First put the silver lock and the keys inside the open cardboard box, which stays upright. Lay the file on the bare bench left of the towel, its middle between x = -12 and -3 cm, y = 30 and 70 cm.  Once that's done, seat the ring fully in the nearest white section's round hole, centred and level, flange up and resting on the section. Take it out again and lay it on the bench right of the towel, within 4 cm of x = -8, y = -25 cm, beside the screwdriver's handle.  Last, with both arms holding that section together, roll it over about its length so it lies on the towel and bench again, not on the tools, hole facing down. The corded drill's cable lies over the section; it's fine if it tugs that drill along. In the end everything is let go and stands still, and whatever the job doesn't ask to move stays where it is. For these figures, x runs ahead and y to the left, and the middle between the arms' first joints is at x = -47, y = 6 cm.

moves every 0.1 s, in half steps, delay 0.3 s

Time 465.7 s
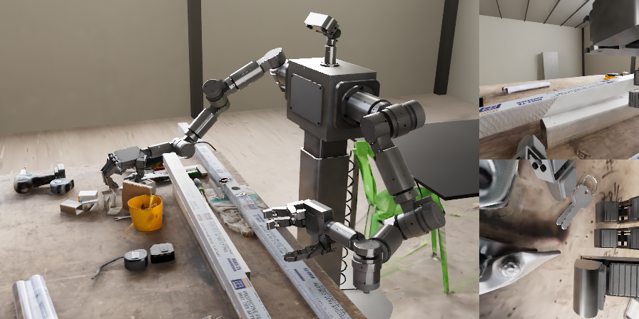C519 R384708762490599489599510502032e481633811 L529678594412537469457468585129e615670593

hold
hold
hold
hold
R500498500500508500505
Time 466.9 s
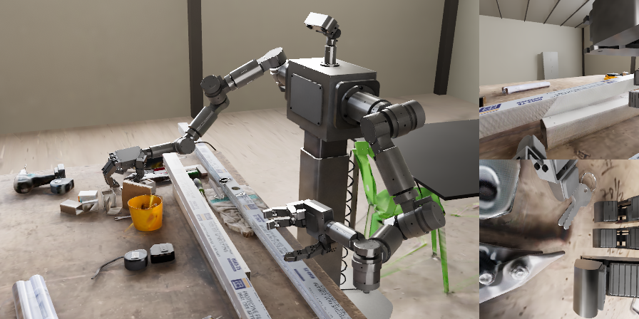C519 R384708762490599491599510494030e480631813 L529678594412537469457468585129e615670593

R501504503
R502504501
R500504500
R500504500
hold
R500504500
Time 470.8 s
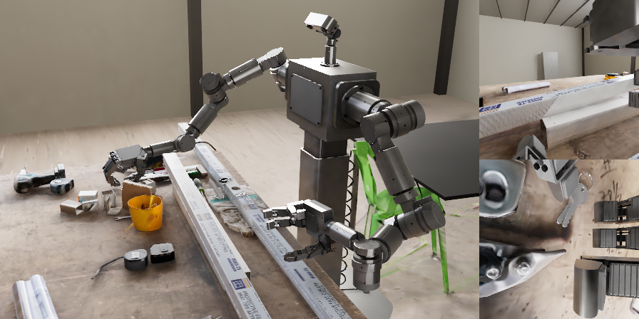C519 R384706763491599489599509495035e479630816 L529678594412537469457468585129e615670593

R500506500
R500506500
R500504500
R500504500
R500504500
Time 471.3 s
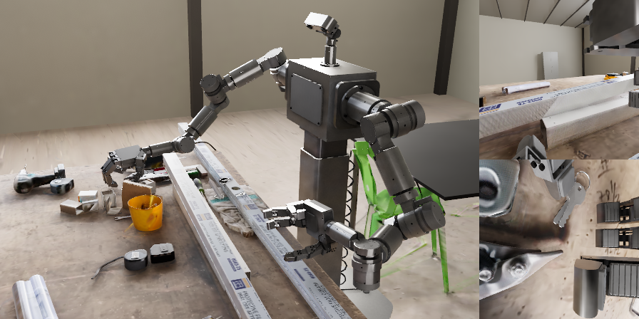C519 R384707762491599488600508495039e480631814 L529678594412537469457468585129e615670593

R500504500500500500495
R500504500500500500495
R500504500
R500504500
R500504500e505512504
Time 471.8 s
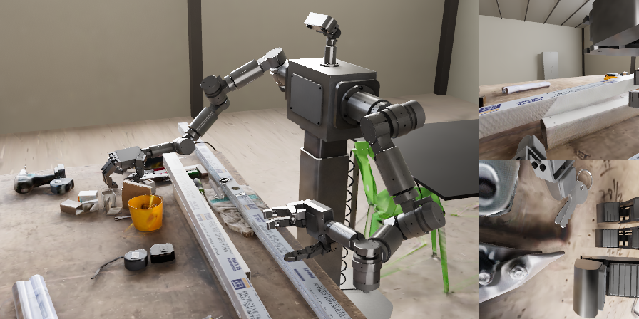C519 R384708762491599488600508495035e480632813 L529678594412537469457468585129e615670593

R500506500e505512504
R502506501500500500494
R499506502502500501495
R499506502
hold
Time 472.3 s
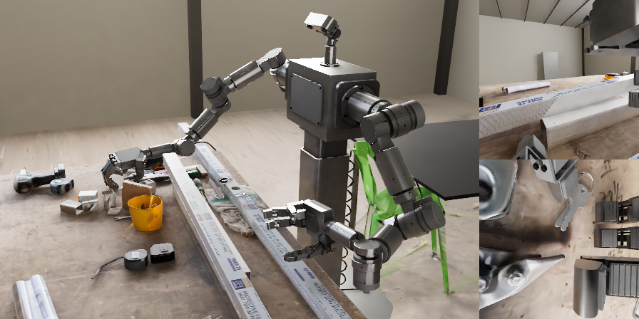C519 R384708761491599487600508495031e481634813 L529678594412537469457468585129e615670593

hold
R500502500500500500493
R500502500500500500493
hold
hold
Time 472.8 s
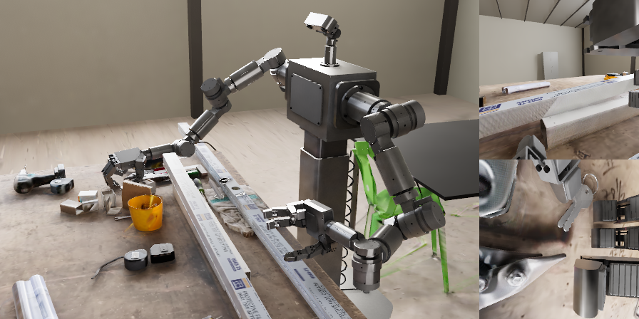C519 R384709762491599488600508495024e482635812 L529678594412537469457468585129e615670593

hold
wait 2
R500500500500500500493
R502500501500500500493
hold
hold
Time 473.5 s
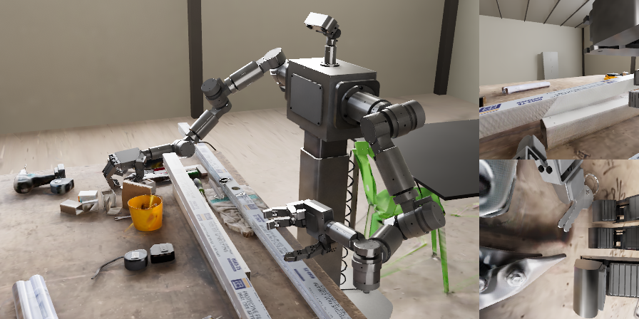C519 R384709762491599488600509495020e482635812 L529678594412537469457468585129e615670593

hold
hold
hold
hold
hold
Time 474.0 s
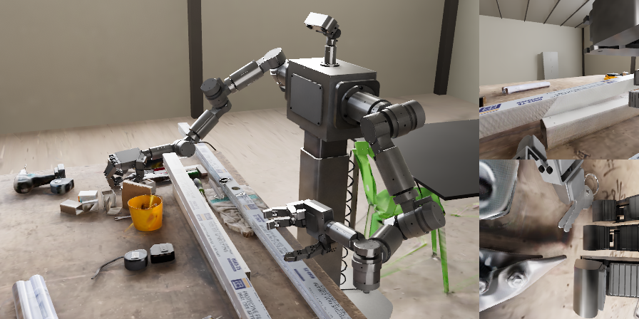C519 R384709761491599488600509495014e482635812 L529678594412537469457468585129e615670593

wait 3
R498496499
R498492499
R500492500
R499492502
R499486502
R500478500
R498484499
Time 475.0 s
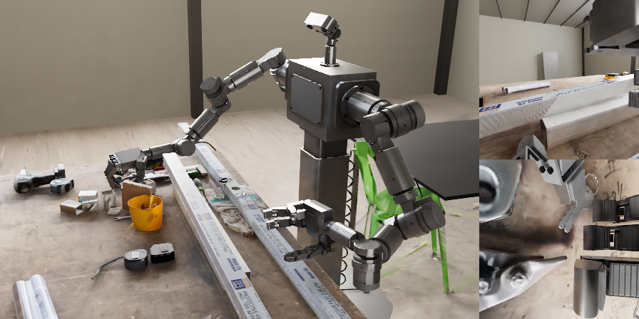C519 R385709761492599489600508496010e481634814 L529678594412537469457468585129e615670593

R497494501
R500500500
R500500500
hold
hold
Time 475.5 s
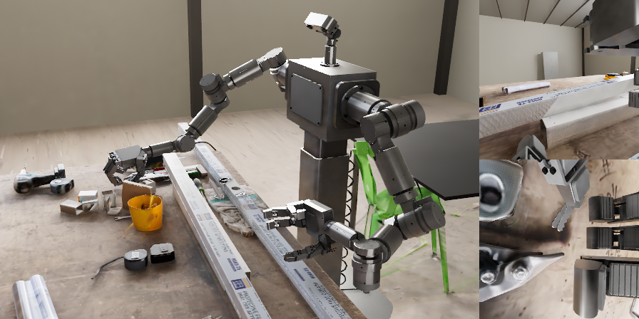C519 R385707761492599489600508496010e480631817 L529678594412537469457468585129e615670593

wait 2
R502498501502504501515
R504498501504510501515
R506500502503510499507
R504498501503510499500
R504496501502510501500
R504498499502510501500
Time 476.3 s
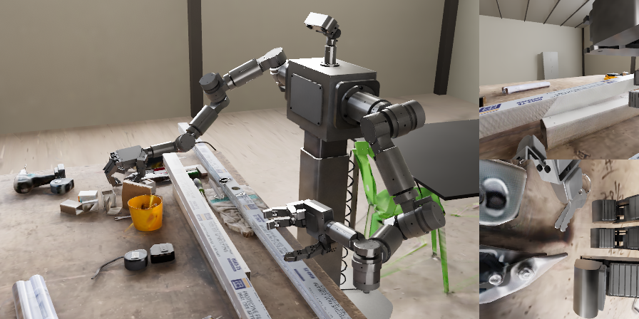C519 R386707762491599491599508492023e480631817 L529678594412537469457468585129e615670593

R504498501504510499516
R506498502504510499516
R506498500502510501508
R506498502503510499500
R506498502504510499500
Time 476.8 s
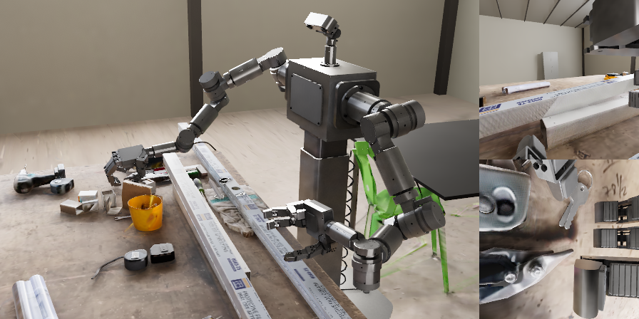C519 R386706763490599495598509484035e479630817 L529678594412537469457468585129e615670593

R504498501504510501500
hold
hold
hold
hold
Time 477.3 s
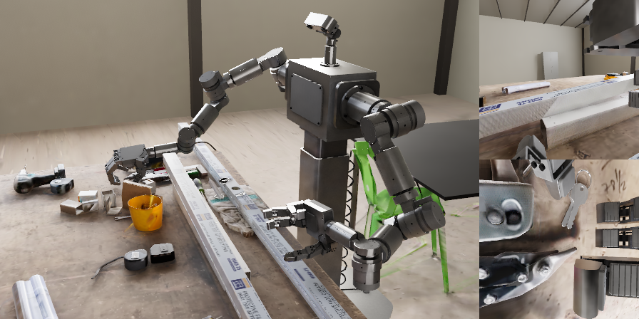C519 R387706763489599498596510476038e479629816 L529678594412537469457468585129e615670593

hold
hold
hold
hold
hold
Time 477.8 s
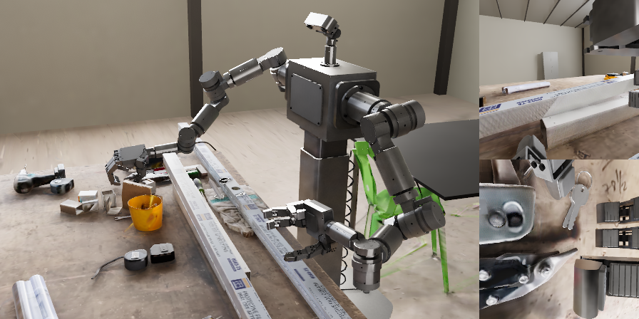C519 R387706763489599498596510475038e479629816 L529678594412537469457468585129e615670593

hold
hold
hold
hold
hold
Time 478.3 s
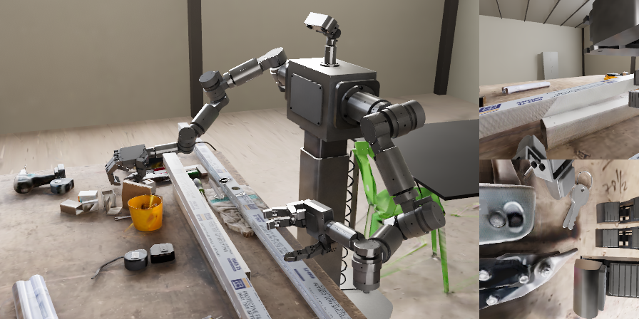C519 R387706763489599499596510475038e479629816 L529678594412537469457468585129e615670593

hold
hold
hold
hold
hold
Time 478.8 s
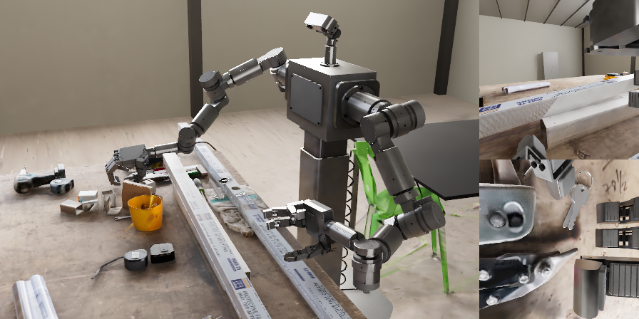C519 R387706763489599499596510475038e479629816 L529678594412537469457468585129e615670593

hold
hold
hold
hold
hold
